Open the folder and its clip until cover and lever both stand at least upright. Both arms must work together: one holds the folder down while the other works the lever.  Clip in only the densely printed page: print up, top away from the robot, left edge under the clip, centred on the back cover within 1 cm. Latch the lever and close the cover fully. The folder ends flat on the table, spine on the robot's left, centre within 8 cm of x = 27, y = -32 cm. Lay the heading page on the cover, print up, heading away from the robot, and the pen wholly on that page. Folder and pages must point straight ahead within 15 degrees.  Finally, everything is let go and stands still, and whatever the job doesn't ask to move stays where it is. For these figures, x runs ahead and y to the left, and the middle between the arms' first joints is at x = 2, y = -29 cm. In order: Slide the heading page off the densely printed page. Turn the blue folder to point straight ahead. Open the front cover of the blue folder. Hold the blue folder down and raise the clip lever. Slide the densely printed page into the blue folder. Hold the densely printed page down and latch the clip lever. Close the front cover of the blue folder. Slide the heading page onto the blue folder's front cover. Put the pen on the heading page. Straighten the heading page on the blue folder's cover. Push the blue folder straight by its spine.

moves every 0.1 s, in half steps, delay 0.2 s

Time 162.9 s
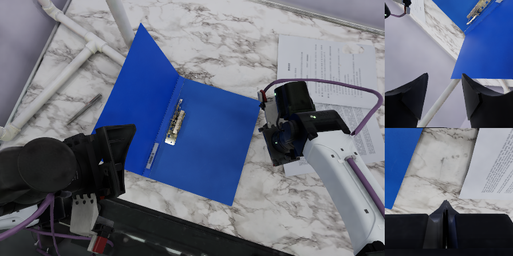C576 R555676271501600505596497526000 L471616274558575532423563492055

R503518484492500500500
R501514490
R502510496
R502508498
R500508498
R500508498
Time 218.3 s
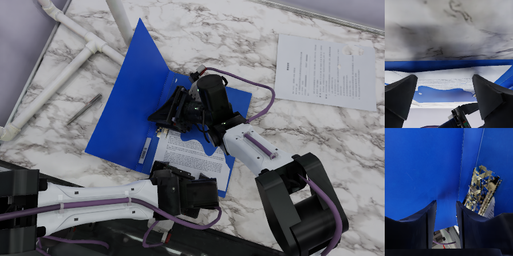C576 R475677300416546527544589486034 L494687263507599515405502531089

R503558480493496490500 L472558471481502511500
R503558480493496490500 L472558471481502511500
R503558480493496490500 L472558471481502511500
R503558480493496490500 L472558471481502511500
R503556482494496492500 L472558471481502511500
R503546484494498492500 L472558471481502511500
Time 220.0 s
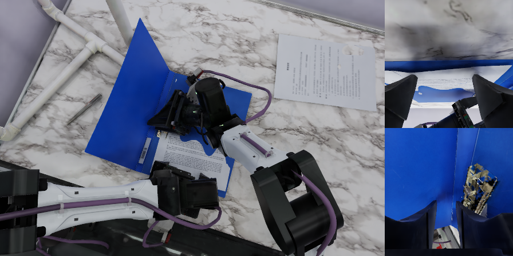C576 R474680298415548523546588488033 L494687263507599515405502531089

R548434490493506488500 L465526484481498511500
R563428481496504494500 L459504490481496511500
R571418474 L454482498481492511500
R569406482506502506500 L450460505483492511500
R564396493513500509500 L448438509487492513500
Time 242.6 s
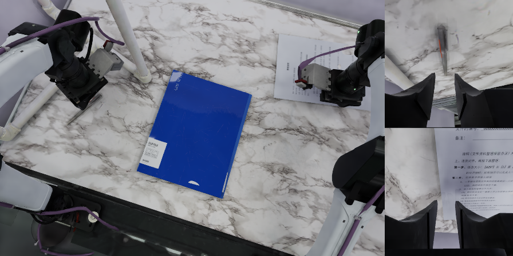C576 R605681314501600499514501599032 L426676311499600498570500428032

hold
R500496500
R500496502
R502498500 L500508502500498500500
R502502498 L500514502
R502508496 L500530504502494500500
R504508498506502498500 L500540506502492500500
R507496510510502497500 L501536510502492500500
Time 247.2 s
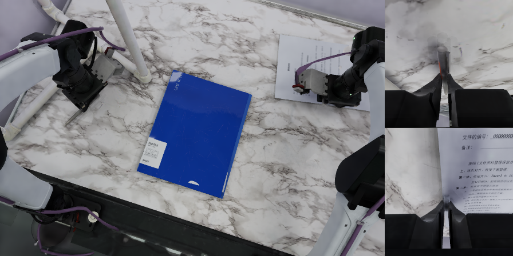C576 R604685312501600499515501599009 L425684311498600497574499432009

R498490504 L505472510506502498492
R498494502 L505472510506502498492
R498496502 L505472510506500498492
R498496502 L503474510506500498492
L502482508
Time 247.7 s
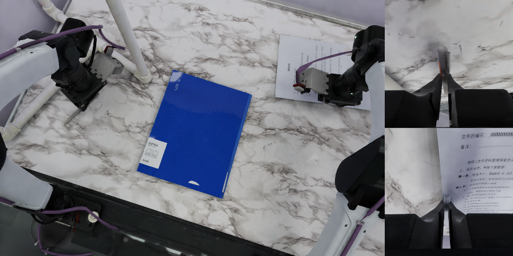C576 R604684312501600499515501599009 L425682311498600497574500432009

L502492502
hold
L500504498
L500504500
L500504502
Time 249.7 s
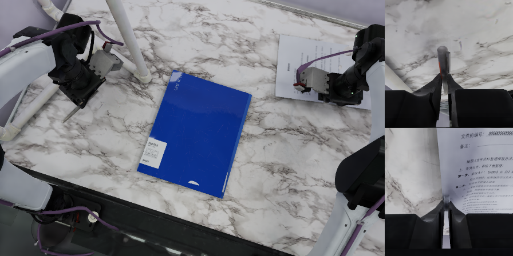C576 R604683313501600500515500599009 L425680312499600499574500432009

R492498498500502500492
R484494495498506500492
R478488491498508500492
R461486488498514500492
R447482485498516498492
R431474482500522498492
R425458488506526496492
R419448488510532497492
R415448492512536497492
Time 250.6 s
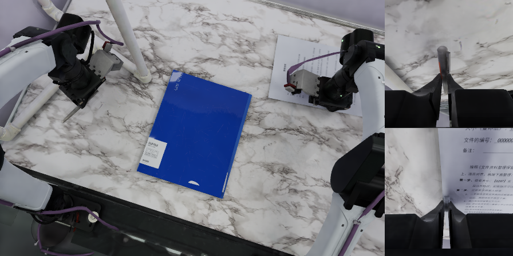C576 R598686309500600494522506597009 L425680312499600499574500432009

R413450492514542497492
R409452491514546495492
R432456494514538497492
R430458494514540497492
R425458492514544497492
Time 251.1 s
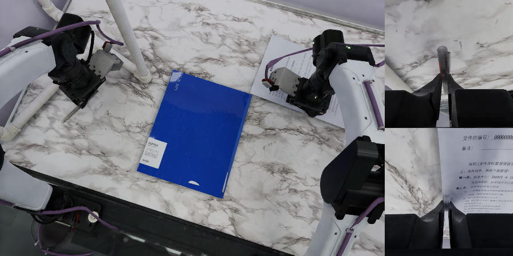C576 R582684305501600492539507592009 L425679312499600499574500432009

R438460493514538497492
R423460492514540497492
R417458492514542497492
R432460494514538497492
R425460492514540497492
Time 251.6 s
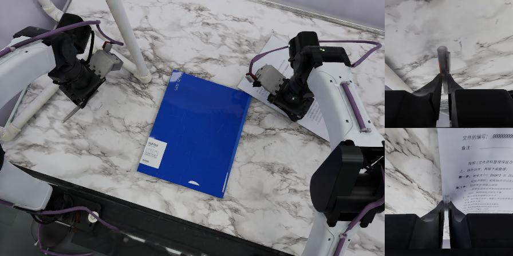C576 R569683302501600492557506582009 L425679312499600499574500432009

R419460488514544497492
R433462491514538499492
R423462490514540499492
R419462488514542499492
R431462492514538499492
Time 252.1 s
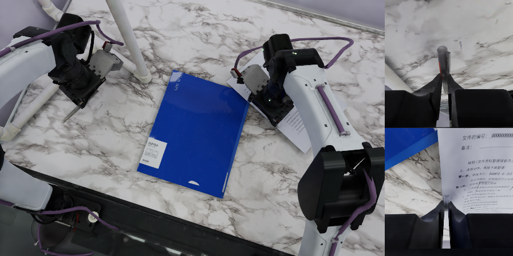C576 R555682298502600492573504568009 L425679312499600499574500432009

R423462490514540499492
R417462488514544499492
R431462492514538499492
R423462488512540499492
R417462486514544499492
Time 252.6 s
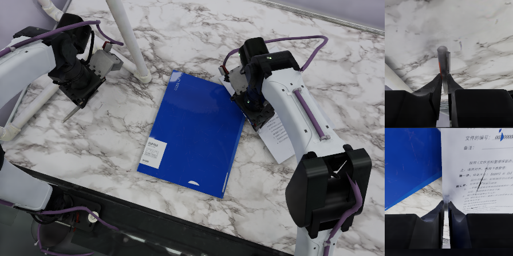C576 R541681295503600492586502551009 L425679312499600499574500432009

R431462492514538501492
R427462490514540501492
R423462490514544501492
R417462488514552501492
R411462487514554501492
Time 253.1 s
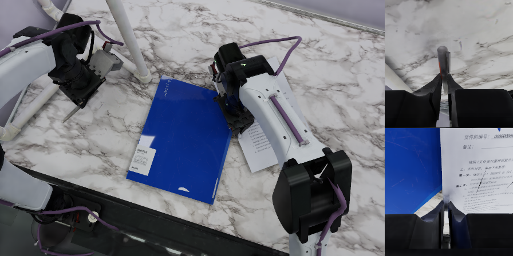C576 R530681292503600492594500534009 L425679312499600499574500432009

R409462489514556501492
R411462491514558501492
R410462495514558501492
R410464497512556501492
R406470505512552503492
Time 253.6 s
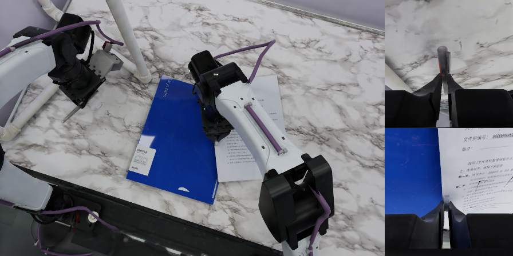C576 R513680287502600494600498504009 L425679312499600499574500432009

R405482513510548503492
R405496521508544504492
R407506527506540504492
R433504518504530504492
R437498517506524504492
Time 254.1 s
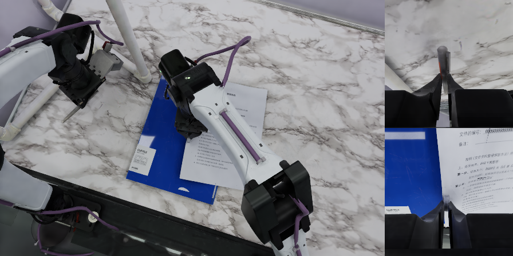C576 R497678290499600500598501481009 L425679312499600499574500432009

R439496517506522506492
R433496523512518507492
R433504518513512509492
R444506511513508509492
R447502517515506511492
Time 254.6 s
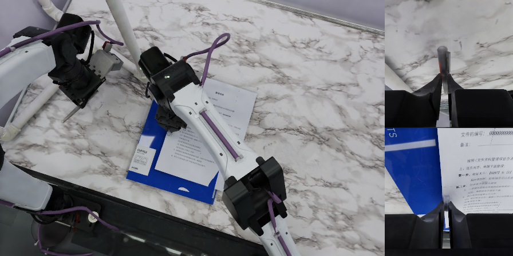C576 R485680293495600503595505469009 L425679312499600499574500432009

R455498524517506511492 L500498496
R465498522514504509492 L499498490500502500492
R473498517510504505514 L502490464500510500492
R479498513508502504507 L505484440500518502492
R480498509508502504509 L505476412500524502492
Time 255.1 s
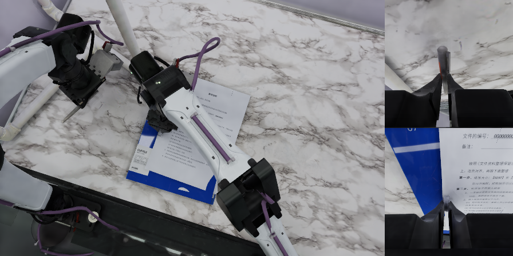C576 R480681295492599507594510467009 L425679312499600499573500432009

R482496509508502504500 L507470396500528502492
R484492507508502504500 L503474396498528504492
R484492507508502504500 L498478392494528504492
R488492507506500502500 L496482388490528507492
R492492506 L494486388490526509492
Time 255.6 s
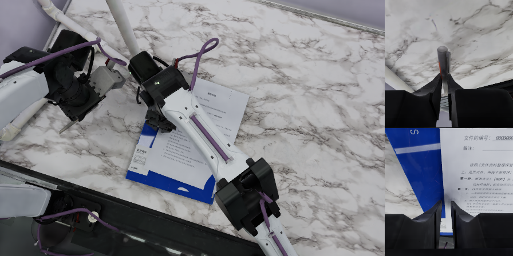C576 R478682295491599508594511467017 L428674298500600504562503422009

R498482504 L502484388490528509492
R500474502 L508484389490528509492
R500472502 L507488404491524511492
R504458498 L522488413491520511492
R510444493 L534490422489518513492
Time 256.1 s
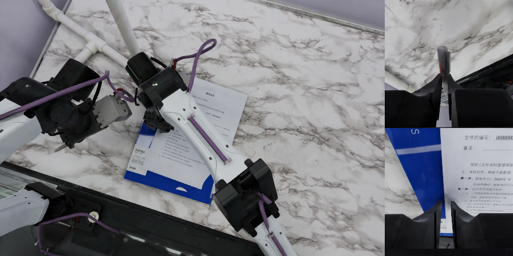C576 R478682295491599509594511467017 L432669284501600504546504411009

R515436489 L541492432491516513492
R533424476 L549486445493514510492
R548410463504498498500 L558480459496512508492
R558410457 L564478469498512506492
R541426478508498500500 L539486478500504506492
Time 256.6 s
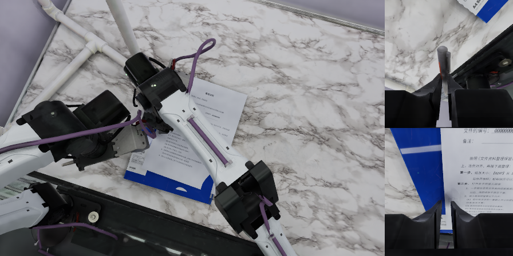C576 R479678291492599507594510467017 L443666271498600501527501404009

R526452495506498502500 L511494485498496506492
R518480505 L491498490498492506492
R518494501 L488498493498492506492
R520494501 L490498495500494506492
R520494501 L490498495500494506492
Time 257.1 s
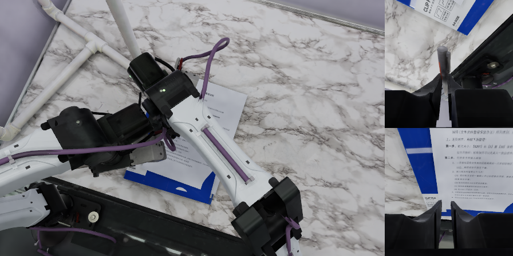C576 R482669289490599511594513467017 L450664269497600501522501402009

R520494501 L492498496
R516494497 L494498498
R514494497 L496500500
R510496493
R506494494
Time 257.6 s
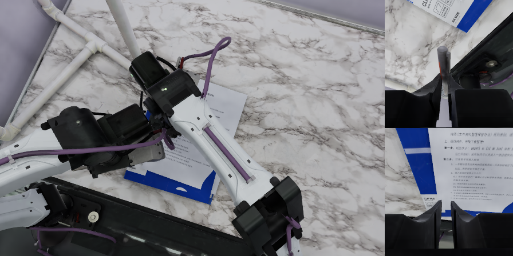C576 R483669289490599510594512468018 L448664268495600500525501403009

R502494496
R498490498
R498490500
R496492502
R496494502
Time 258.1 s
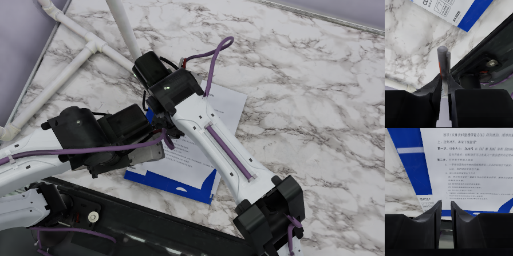C576 R485669288492599509594511468018 L448664268495600500525502403009

R496498502
R496500502
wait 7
L492500502500496498492
L484500507500490498492
L467502514500476498492
L449502519500464496492
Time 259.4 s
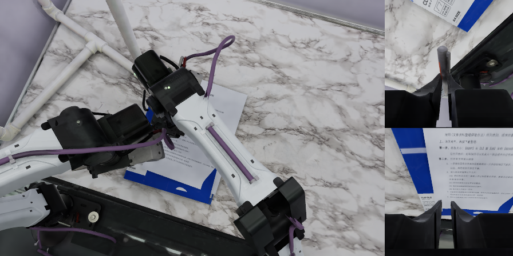C576 R485668289491599510594512468018 L448664269495600500526502403009

R496506500 L435504521500454496492
R494508500 L425508518500452498492
R488516503502500500505 L421512514498452500492
R480524505502502500505 L423514512496452498492
R474534509500502502507 L424512510496454498492
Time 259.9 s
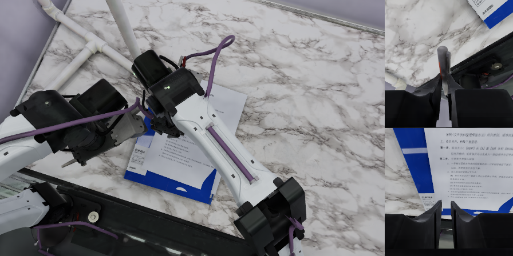C576 R484668289491599510594512468018 L439663275497600502550503413009

R471540512 L430512508496458498492
R475544513 L450512501496470496492
R477550511 L460514498494476496492
R478550507496504500500 L468514496496480496492
R478546507 L470514496496482496492
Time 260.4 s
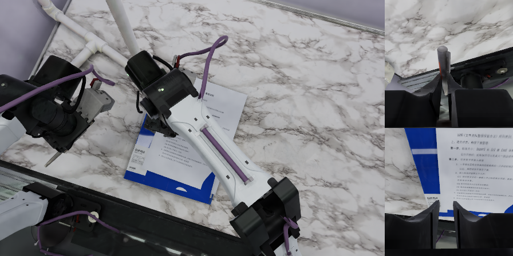C576 R481668290490599513594514470025 L426663280497600501574503433009

R480544507 L476514495496484496492
R482542507 L482514495494488496492
R482542509498506502505 L484514495496490496492
R482544507498506502505 L486514497496490496492
R482544507 L484512499498488494492
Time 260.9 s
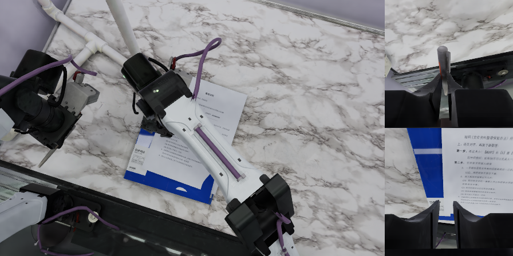C576 R478671290489599513594514470026 L420663281497600501582503443009

R486546503496504500500 L488512499496490494492
R490546501494504498500 L494512496496494496492
R492546500494504498500 L500510496
R494544500494504498500 L504508496
R494540500494504498500 L504508496
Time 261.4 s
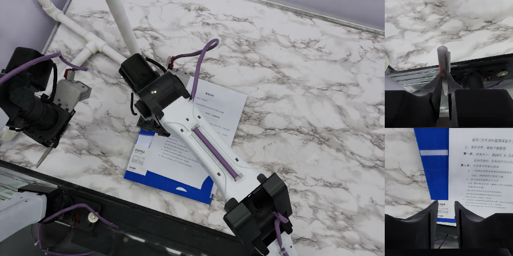C576 R477672292488598514594516469029 L417664282498600499586502449009

R494538500494504498500 L504508496
R494538500494504498500 L502508496
R494534500 L502508494
R494518500 L500506494
R494502500 L498506494
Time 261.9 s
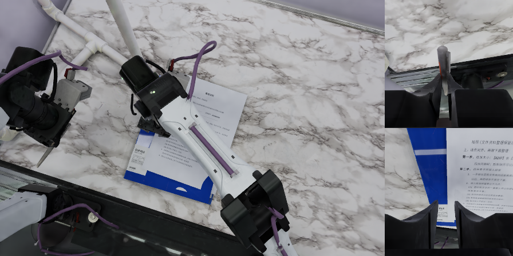C576 R476676292489599513594514468029 L418664282499600499586501449009

R496492500 L498502496
R498492500
R498492500
R500492500
R500492500
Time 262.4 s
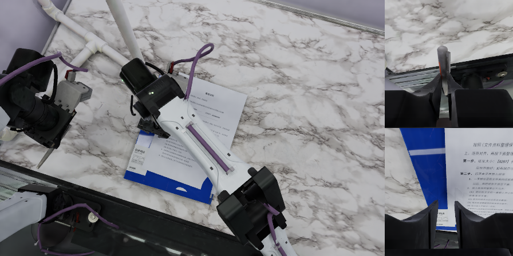C576 R476678292489599512593514467029 L418665281499600499586500448009

R500494498
R502494500
R502494500
R502494500
R502496500
R502496500
R502496500
R502496500
R502496500
R502496500
R502496500
R502496500
R502496500
R502500498
R504502498
R506508498
R508514496
R506512498
R502512500
R500510504
R502514504
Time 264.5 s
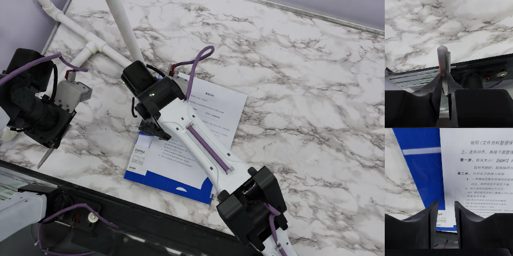C576 R476680291490599511593513467029 L418665281499600499586500448009

R502514502
R502510502
R502506502
R502504502
R502504502
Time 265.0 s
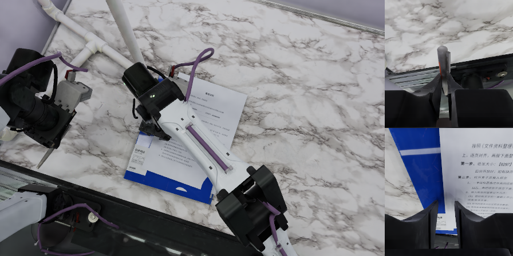C576 R476681291489599511593514467029 L418665281499600499586500448009

R502504502
R502504502
R502504502
R502504502
R502504502
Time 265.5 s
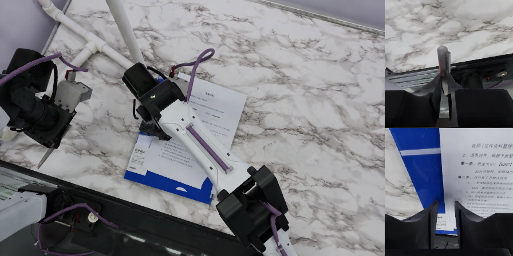C576 R476681291489599512593514467029 L418665281499600499586500448009

R502504502
hold
R500504502500498500470
R500504500500498500470
R500504500500498500481
